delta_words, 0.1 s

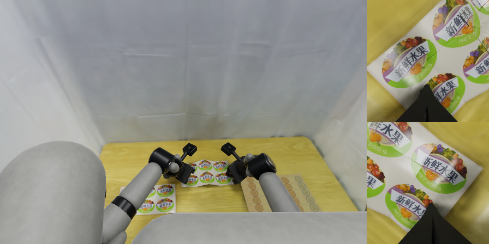R 178 689 374, -38 89 24, 76 16 63, 0. L 10 689 371, 40 89 23, 76 -19 -62, 0. Base. Camera 704, -1 71 70, 100 1 0

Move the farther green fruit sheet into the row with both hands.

R right 2 near 30 tipaway 0 L right 2 near 29 cw 1 B500500500
